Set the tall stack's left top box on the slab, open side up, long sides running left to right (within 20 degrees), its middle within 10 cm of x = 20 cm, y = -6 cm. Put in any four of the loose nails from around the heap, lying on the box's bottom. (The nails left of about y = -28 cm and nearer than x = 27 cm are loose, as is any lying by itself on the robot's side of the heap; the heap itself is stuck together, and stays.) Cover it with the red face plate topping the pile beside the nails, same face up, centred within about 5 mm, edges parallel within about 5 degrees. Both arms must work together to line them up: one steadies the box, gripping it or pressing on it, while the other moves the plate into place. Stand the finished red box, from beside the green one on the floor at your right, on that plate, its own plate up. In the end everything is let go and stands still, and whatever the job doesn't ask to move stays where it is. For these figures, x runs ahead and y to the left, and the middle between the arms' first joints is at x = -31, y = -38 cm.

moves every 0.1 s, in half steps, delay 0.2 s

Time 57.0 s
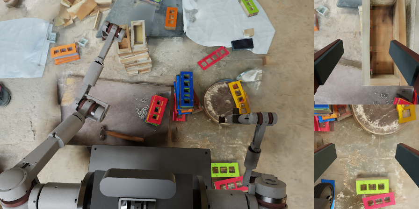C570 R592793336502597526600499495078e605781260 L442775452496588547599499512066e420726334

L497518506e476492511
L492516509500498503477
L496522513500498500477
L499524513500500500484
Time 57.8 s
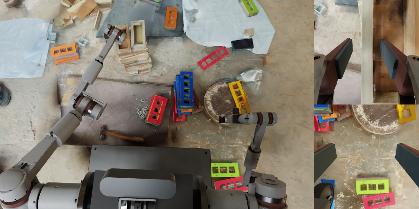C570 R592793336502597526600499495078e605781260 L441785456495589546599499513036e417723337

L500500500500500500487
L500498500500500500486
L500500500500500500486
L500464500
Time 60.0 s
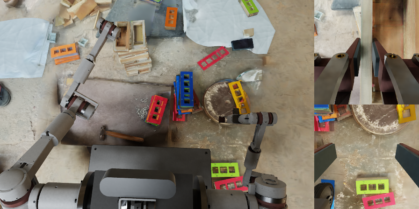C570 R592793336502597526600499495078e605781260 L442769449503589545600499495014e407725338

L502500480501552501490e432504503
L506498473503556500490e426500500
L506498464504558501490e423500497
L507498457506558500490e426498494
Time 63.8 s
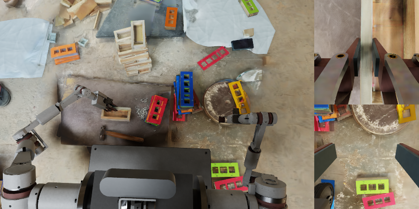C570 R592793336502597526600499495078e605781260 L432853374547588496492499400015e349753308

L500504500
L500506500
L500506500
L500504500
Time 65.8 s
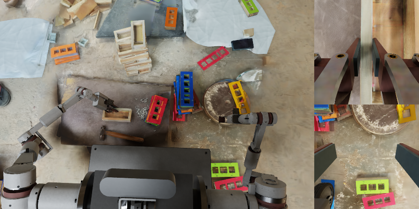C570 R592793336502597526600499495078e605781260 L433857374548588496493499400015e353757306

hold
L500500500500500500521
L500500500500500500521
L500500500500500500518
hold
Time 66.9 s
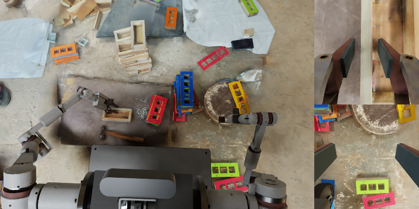C570 R592793336502597526600499495078e605781260 L433856373548588495493499400034e353757306

L554440498500500500481
L544438497501502499487
L528430499
L511460500
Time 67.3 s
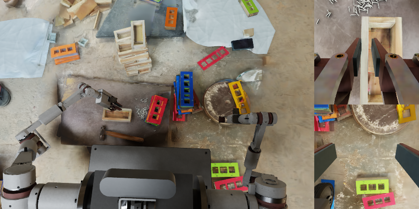C570 R592793336502597526600499495078e605781260 L442842373548588495493498400015e351754308

L503490503e506506497
Le507508495
hold
hold
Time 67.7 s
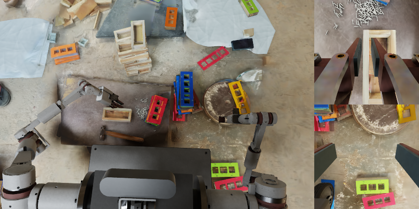C570 R592793336502597526600499495078e605781260 L444835373548588496493499400014e351753309

hold
L503506500500504503500e509502502
L511520500505514507500e526506510
L524534500510530512500e547510519
L533544503515544519500e571510530
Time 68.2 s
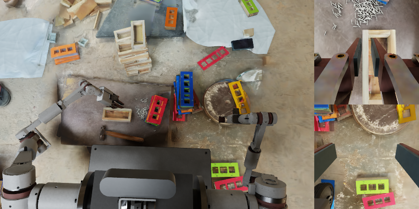C570 R592793336502597526600499495078e605781260 L444836373546588495490500401014e353754310

L541546505518552522500e588508535
L546544507518560525500e598504536
L546534510517564526500e603498536
L546522515517564526500e606492533
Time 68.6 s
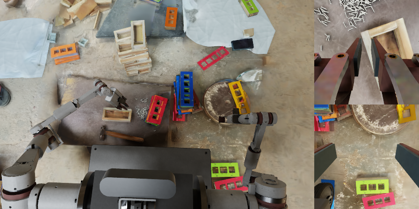C570 R592793336502597526600499495078e605781260 L450846374530595492455507411014e368755315

L540510518515558525500e599488526
L535500518512550522500e586486519
L526496516508538518500e566486514
L517496511505522513500e543490510
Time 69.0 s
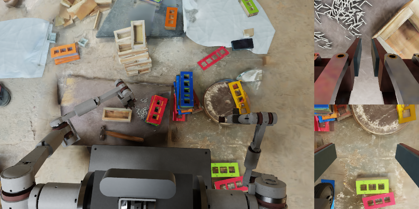C570 R592793336502597526600499495078e605781260 L458850377508600495419504441014e388754321

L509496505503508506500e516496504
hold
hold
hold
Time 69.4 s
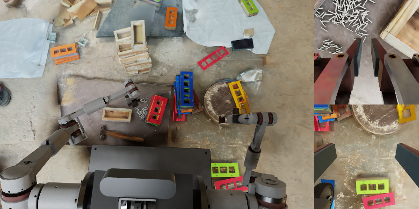C570 R592793336502597526600499495078e605781260 L462850379500600498411499454014e397752323

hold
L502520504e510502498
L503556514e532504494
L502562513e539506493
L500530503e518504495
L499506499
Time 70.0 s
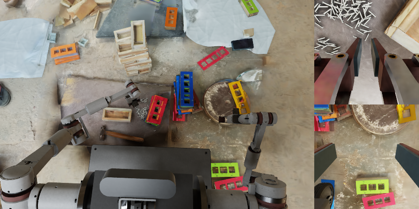C570 R592793336502597526600499495078e605781260 L461856381500600499411499454014e400752323

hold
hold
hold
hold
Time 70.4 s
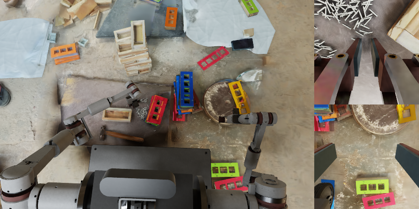C570 R592793336502597526600499495078e605781260 L461859381500600498412499453014e403753323

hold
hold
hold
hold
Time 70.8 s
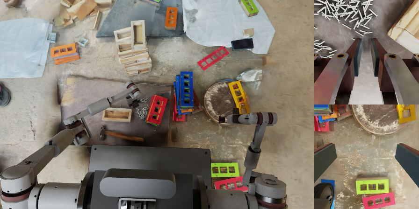C570 R592793336502597526600499495078e605781260 L461859381500600498411499453014e403753323

hold
L501500499e497502500
L503498497500494500500e496502499
L504496493500486500500e491504498
L504492490500480500500e487506496
L504492484500476500500e483508495
L505490480501470499500e481508494
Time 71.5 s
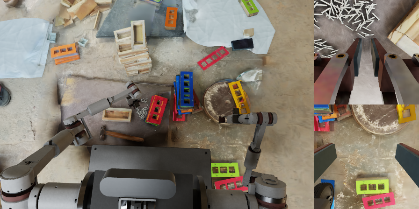C570 R592793336502597526600499495078e605781260 L462858380500600498415499447014e402753322

L503488479500468500500e479508494
L503488476500466500500e483508495
L505488474500464500500e481508494
L502488472500462500500e480510492
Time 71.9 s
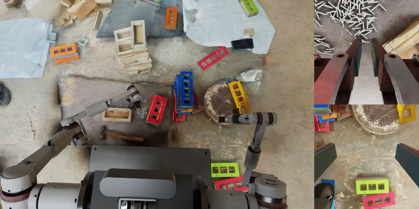C570 R592793336502597526600499495078e605781260 L463855376500600498430499428014e399755321

L503486470500462500500e480510492
L502486469500464500500e481508494
L502486472500464500500e481508494
L500488473500466500500e484506494
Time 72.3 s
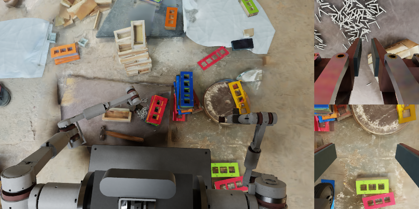C570 R592793336502597526600499495078e605781260 L464852370501600498454499411014e395756320

L502490474500472500500e486506495
L501490479500476500500e488506495
L499492480500478500500e490504496
L501494484500484500500e493504496
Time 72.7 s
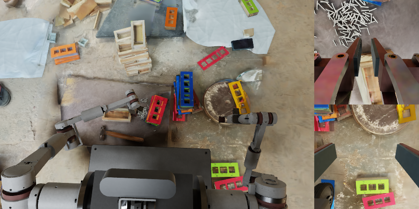C570 R592793336502597526600499495078e605781260 L464850365501600499477499403014e391758319

L500496492500492500500e497502497
Le500500500
hold
hold
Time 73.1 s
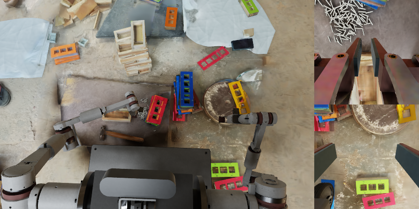C570 R592793336502597526600499495078e605781260 L464848362501600499487499401014e390758318

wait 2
L504522504e511502500
L510562510e531506496
L509568508e535506494
L504534501e520504496
L503508500
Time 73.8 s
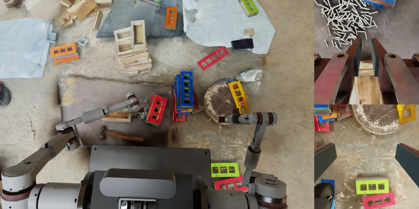C570 R592793336502597526600499495078e605781260 L465856363501600499488499401014e392759317

hold
hold
hold
hold
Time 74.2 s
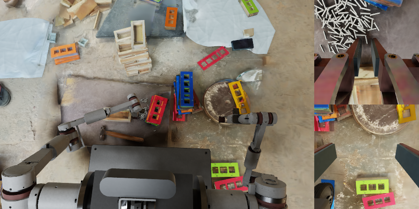C570 R592793336502597526600499495078e605781260 L465859363501600499488499401014e394759317

L500504500e501502499
L499510499e504504496
L499512499e505506494
L499506499e504504496
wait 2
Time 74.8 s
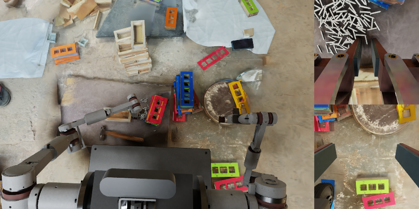C570 R592793336502597526600499495078e605781260 L465860363501600499488499401014e395760316

hold
hold
L501500499500500500491
L501500499500500500491
L500502500500500500495
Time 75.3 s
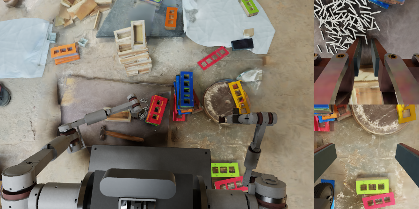C570 R592793336502597526600499495078e605781260 L465860363501600499488499401012e395760316

hold
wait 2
L500462500
L500424500
L501420499e491508492
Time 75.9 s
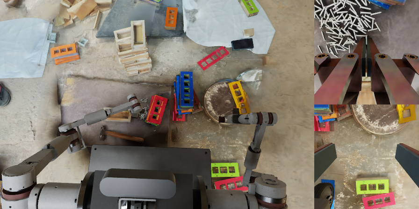C570 R592793336502597526600499495078e605781260 L465859363501600498487498401001e395760316

L500432497e501520479
L504438493
L501438493
L503464497e508510488
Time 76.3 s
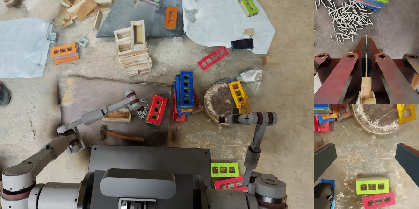C570 R592793336502597526600499495078e605781260 L465844362500600498487498401001e393761315

L501490501e514514485
hold
hold
hold
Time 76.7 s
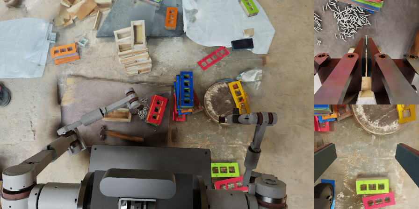C570 R592793336502597526600499495078e605781260 L465838361501600499487499401001e392763313

hold
L468522506500486500500e474502495
L396572515500456500500e417508483
L334602521499434501500e377506471
L350580511500446503500e397502473
L428534504500478503500e453498486
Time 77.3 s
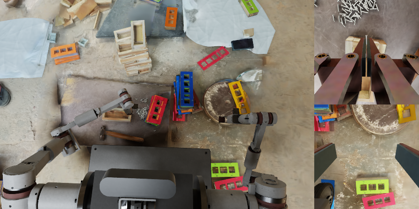C570 R592793336502597526600499495078e605781260 L452847364502600499510499400001e384763312

L484506499
hold
hold
hold
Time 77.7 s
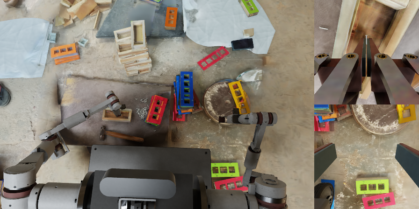C570 R592793336502597526600499495078e605781260 L437855365500600499526499404001e372763309

hold
L500496500500500500513
L500492500500500500513
L500474500500500500510e511518483
L500458500e511518480
L507474498
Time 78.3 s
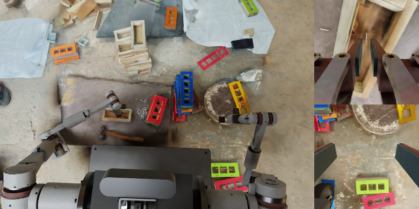C570 R592793336502597526600499495078e605781260 L437852365500600499526499403013e373764309

L503492500
hold
hold
L510502504500496500500e507496507
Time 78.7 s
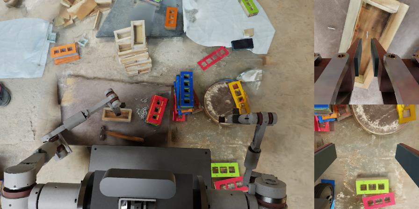C570 R592793336502597526600499495078e605781260 L438848365501600499526499404014e375765307

L540506515499484499500e529488524
L570508527499470499500e557474544
L586504539500460500500e573462557
L582498543501460501500e577456558
L568492541503466503500e567458548
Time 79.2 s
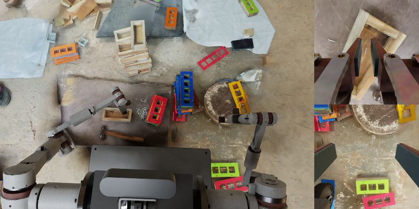C570 R592793336502597526600499495078e605781260 L448850368502600498543498410014e382762313

L538492527503478503500e544470529
L516496512501494501500e519488512
L503500503
hold
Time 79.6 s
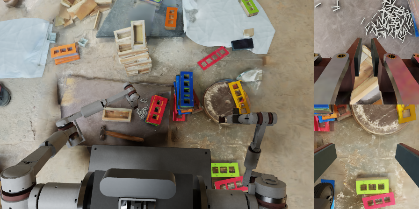C570 R592793336502597526600499495078e605781260 L461848375501600500561499421014e393755321

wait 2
L504522504e513502498
L509562508e535506494
L509568505e538506494
L503532500e518502498
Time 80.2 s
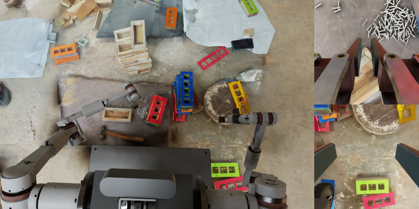C570 R592793336502597526600499495078e605781260 L461852376501600500561500421014e395755321

L501506499
hold
hold
hold
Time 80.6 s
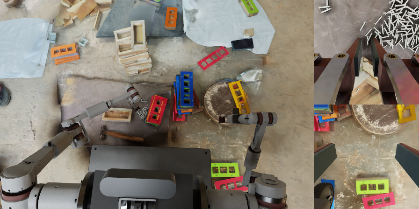C570 R592793336502597526600499495078e605781260 L462860376500600499561499421014e400756320

L500504500e501502499
L501510499e504504496
L500510497e505506494
L500504497e503504497
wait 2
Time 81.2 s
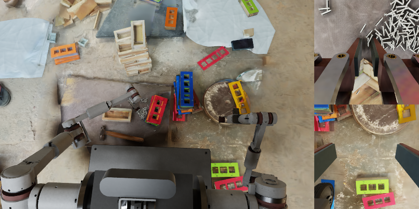C570 R592793336502597526600499495078e605781260 L462860376500600500561500421014e400756320

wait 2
L500500500500500500492
L500502500500500500492
L500502500500500500495
hold
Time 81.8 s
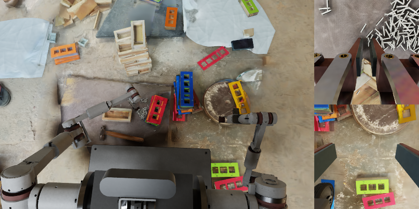C570 R592793336502597526600499495078e605781260 L462860377500600500561500421006e400756320

hold
hold
L500462500
L500424500
L498426485e475520483
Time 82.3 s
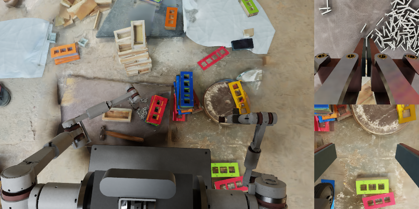C570 R592793336502597526600499495078e605781260 L462859376500600499561499421002e400756319

L496442463e479538464
L499454448
L498450455
L499470475e496522477
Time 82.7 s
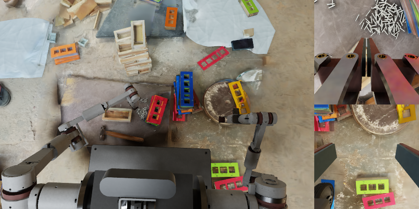C570 R592793336502597526600499495078e605781260 L461845370500600499561499420002e395760316

L500494494e508516483
L503502497
hold
hold
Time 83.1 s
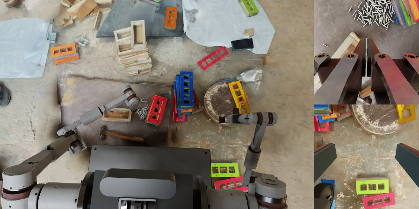C570 R592793336502597526600499495078e605781260 L461840366500600499561499421002e392763313

L484510499500492500500e484502496
L445534498500476500500e449504491
L399556494500460500500e409506481
L376564489500452500500e390502475
L382556486500456500500e399496474
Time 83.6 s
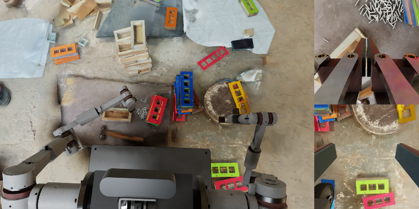C570 R592793336502597526600499495078e605781260 L454844366501600500571499429002e386763312

L416536488499472501500e431494483
L464514494499490501500e473496494
L493502499
hold
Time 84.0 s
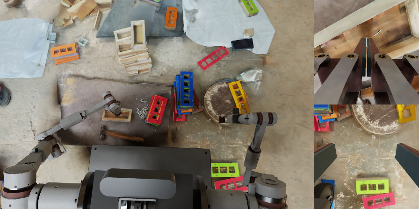C570 R592793336502597526600499495078e605781260 L434854364501600500587499450002e369763308

hold
hold
L502496504500500500515
L502492507500500500515
L500474506500500500511e512516487
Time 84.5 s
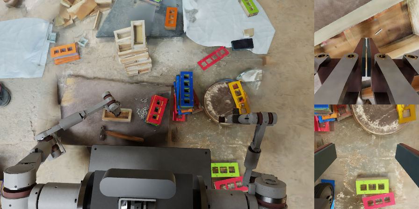C570 R592793336502597526600499495078e605781260 L434854364501600500587499450004e368763308

L500456503e511518483
L506472500
L501494501
hold
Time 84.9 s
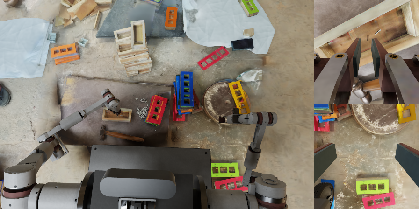C570 R592793336502597526600499495078e605781260 L434848365501600500587499450016e370764306

hold
L505502507500494500500e502494507
L511504526500478500500e510480528
L516504547500462500500e517464549
L514502562501454501500e521452557
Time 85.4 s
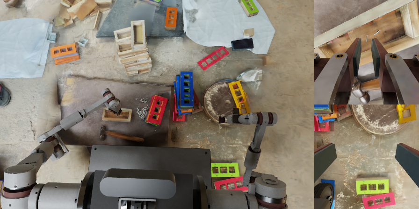C570 R592793336502597526600499495078e605781260 L435848366501600499589499455016e371763308

L507496561501456501500e519454553
L500494544501470501500e513466536
L499496521501490501500e505486515
L500500506
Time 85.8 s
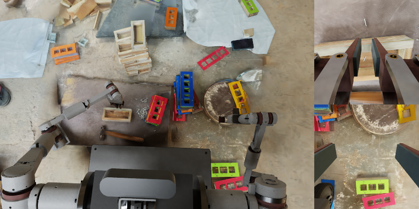C570 R592793336502597526600499495078e605781260 L437849377501600500599499484016e374755318

hold
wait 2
L502512507e507504498
L505540518e528508499
L507560522e542512498
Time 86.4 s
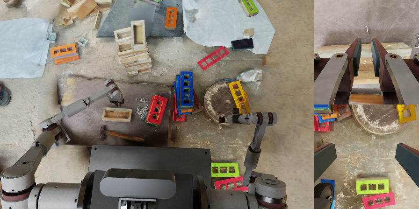C570 R592793336502597526600499495078e605781260 L437849379500600500599500487016e376754320

L503550514e535510497
L502520504e514504499
L501504501
hold
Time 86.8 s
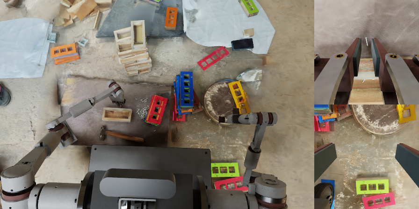C570 R592793336502597526600499495078e605781260 L438858382500600500599500487016e382756319

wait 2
L499504499e500502497
L497512497e501506496
L498512496e503506494
L500506497e500504497
